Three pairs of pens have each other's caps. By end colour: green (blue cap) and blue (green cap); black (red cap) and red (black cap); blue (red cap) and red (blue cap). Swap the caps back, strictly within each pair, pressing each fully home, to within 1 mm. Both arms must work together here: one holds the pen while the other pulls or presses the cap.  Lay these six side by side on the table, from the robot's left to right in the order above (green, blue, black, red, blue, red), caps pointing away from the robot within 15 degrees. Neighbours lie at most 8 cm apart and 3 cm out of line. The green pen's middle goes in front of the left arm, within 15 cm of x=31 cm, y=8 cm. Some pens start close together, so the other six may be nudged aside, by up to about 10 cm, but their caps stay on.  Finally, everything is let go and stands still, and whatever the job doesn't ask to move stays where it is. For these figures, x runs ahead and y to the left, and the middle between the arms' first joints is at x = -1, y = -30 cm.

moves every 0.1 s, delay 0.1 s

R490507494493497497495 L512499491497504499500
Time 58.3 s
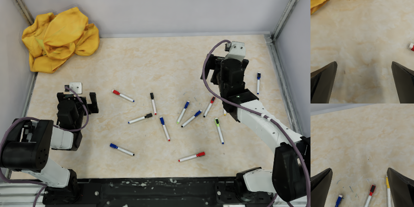C561 R551694395504536593599513491086 L419726384495526597600506504085

R480515488485494494495 L525498482493509498500
R467524481475491491489 L542496468489515497494
R456526477469488489492 L556495459486520497494
R453531471464488489487 L562505451480522499491
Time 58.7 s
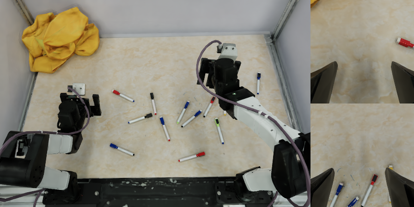C561 R545700391500549587600507496077 L426722379504528596600505495082

R454537465460488490492 L563517445475523502495
R456542460457489492487 L561524444472522505492
R455543456456489493491 L558518446474521507495
R454541453455490493486 L557510450478520508492
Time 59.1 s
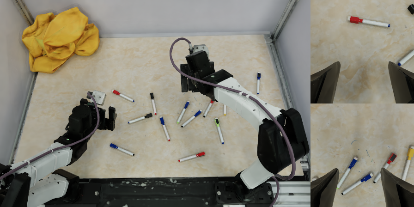C561 R529710385495577563599498510062 L448723363529545585594502467073

R452539451455490493491 L554505452481519509495
R452536451455490492487 L552506454482518511493
R454534450455490490492 L551507456484517512500
R461528452459491490489 L544507463486514511494
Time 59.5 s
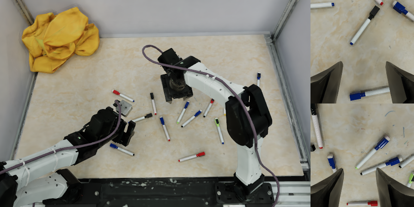C561 R511724376495596526597498524047 L468726347545562564582501442065

R469522454463492490494 L538506468489511509500
R486509461474496492500 L520501483494504506500
R498497471483499494500 L511494495
R506490480491500496500 L504491503
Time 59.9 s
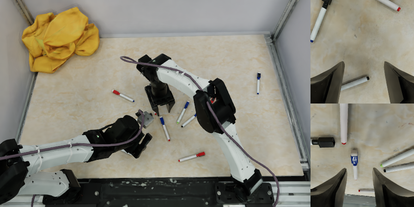C561 R500734368502600497595499533039 L479730336546574548572500430061

R505488488495501498500 L503491506501497499500
R502489492497501499500 L504490507502497499500
R501490493 L504489507502498499500
R501490495 L504490506
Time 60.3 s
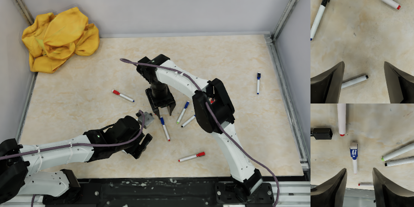C561 R501733365504600492594499533039 L478730336545575548572500431061

R500492497 L502494504
R500495498
R499497499
R499497500
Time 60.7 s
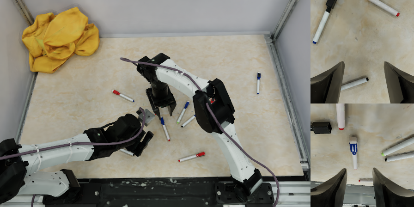C561 R502732364505599490595499532039 L479728338545574550573501432061

R499498501
R499498501
R499498501
R499498501
R499498501
R499498501
R498501501
R498503501
R497506501
R496509500
R496511500
R497513499500501500500
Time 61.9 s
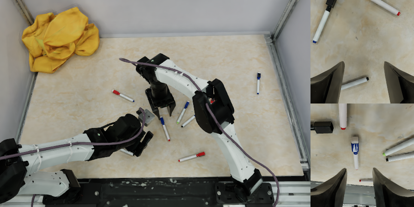C561 R501732364504599490595499532039 L479728337545574550573501432061

R498515499
R499518498
R499519497
R499521497498502499500
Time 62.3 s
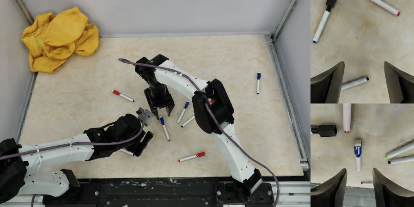C561 R500732364503600491595500532039 L479728337545574550573501432061

R499521497
R500522497
R500524497
R501525496498501498500
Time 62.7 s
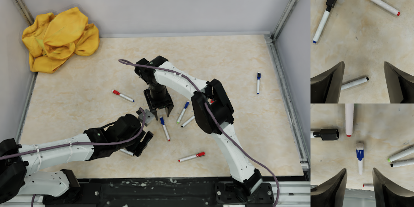C561 R499734364502600492595500531039 L479728337545574550573501432061

R502525497498500498500
R502526497498500498500
R502524497498500497500
R502524497497500497500
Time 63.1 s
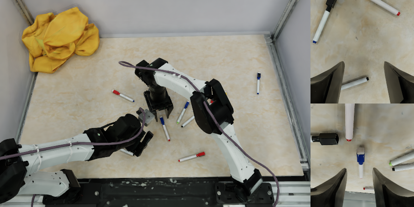C561 R498736364502600492595500530039 L479728337545574550573501432061

R503525497497500497500
R504527497497500497500
R504529496497500497500
R505530495496500496500
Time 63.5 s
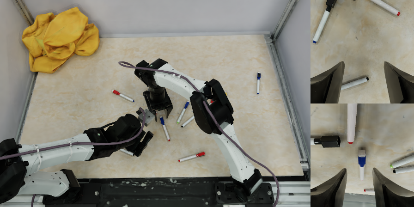C561 R498737364501600493595501530039 L479728337545574550573501432061

R505529496496500496500
R505529496496500496500
R505531496496500496500
R505532495496500496500
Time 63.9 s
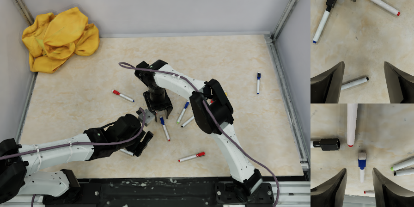C561 R498738365501600494595501530039 L479728337545574550573501432061

R506533494496500496500
R506533494496500496500
R506532495496500496500
R505531495496500496500
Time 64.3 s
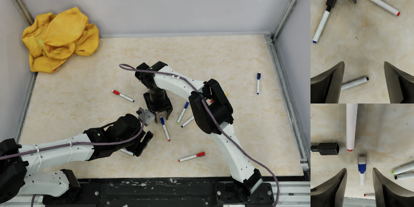C561 R498740364501600494595501530039 L479728337545574550573501432061

R506530495496500496500
R507529494495500496500
R507528494495500496500
R507527494495500496500
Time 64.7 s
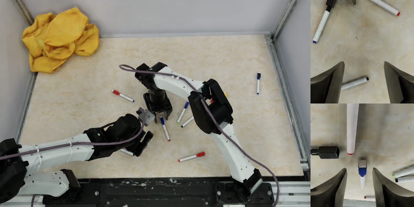C561 R497742365500600494595501530039 L479728337545574550573501432061

R507526494496500496500
R507526494496500496500
R507523494496500496500
R500500500500500500500
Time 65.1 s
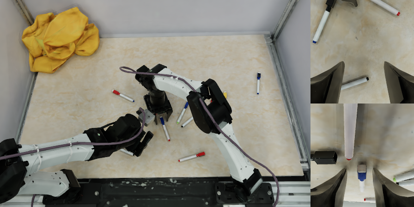C561 R498744364501600493595501531039 L479728337545574550573501432061

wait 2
R500499500
R500498500
R500497500
R500496501
R500495501
R500495501
R500495501500500500461
R500495501500500500461
R499495501500500500475
